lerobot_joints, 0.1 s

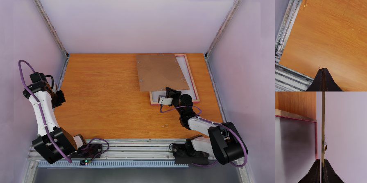R joints 19 70 13 44 -3 -85, 329 -183 154, 90 37 -23, 25 -1 97, 2. L joints 30 70 69 -74 1 5, 210 422 201, 23 11 -97, 43 -90 0, 0. Camera -163 4 967, 51 -1 -86, 0 -100 1
{"right_j1.pos": 18.7, "right_j2.pos": 69.8, "right_j3.pos": 13.2, "right_j4.pos": 44.0, "right_j5.pos": -3.3, "right_j6.pos": -85.2, "right_grip.pos": 2, "left_j1.pos": 30.1, "left_j2.pos": 70.3, "left_j3.pos": 68.9, "left_j4.pos": -73.8, "left_j5.pos": 1.5, "left_j6.pos": 4.7, "left_grip.pos": 0}

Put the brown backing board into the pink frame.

{"right_j1.pos": 5.5, "right_j2.pos": 65.7, "right_j3.pos": 12.0, "right_j4.pos": 38.9, "right_j5.pos": -16.4, "right_j6.pos": -87.1, "right_grip.pos": 0, "left_j1.pos": 30.1, "left_j2.pos": 70.3, "left_j3.pos": 68.9, "left_j4.pos": -73.8, "left_j5.pos": 1.5, "left_j6.pos": 4.7, "left_grip.pos": 0}
